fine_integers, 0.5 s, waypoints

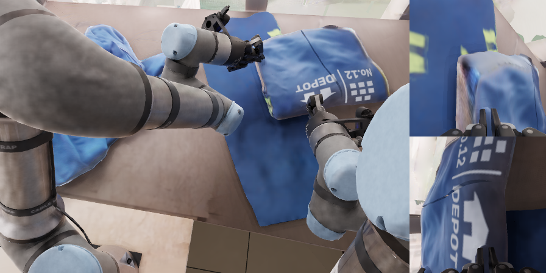R 482 -148 88, 80 7 -60, -56 -27 -78, 9. L 632 1 92, 47 -59 -66, 22 -64 73, 9. Camera 63 9 757, 41 14 -90, 16 -98 -8
48174,-14753,8826,-19241,14016,-8978,945,63223,54,9186,22747,5088,4685,935

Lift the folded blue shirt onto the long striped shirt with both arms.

41022,-5481,8693,-19667,14367,-8751,33,56084,8861,9176,23586,4874,4542,2
